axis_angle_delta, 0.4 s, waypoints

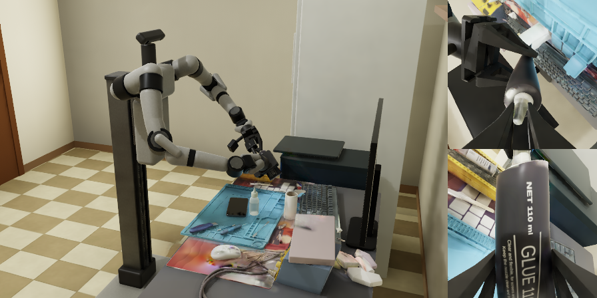R 508 -4 147, 12 87 -47, 75 23 62, 49. L 448 59 191, 63 -66 -40, 12 59 -80, 12. Camera 900 -1663 843, -31 89 -34, 94 33 0

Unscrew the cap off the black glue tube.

right position: 0.0 0.1 0.1; rotation: -0.38 -0.72 0.59 0.5; gripper: 0.6
left position: -0.1 0.0 0.2; rotation: -0.64 0.65 0.40 51.3; gripper: 0.0
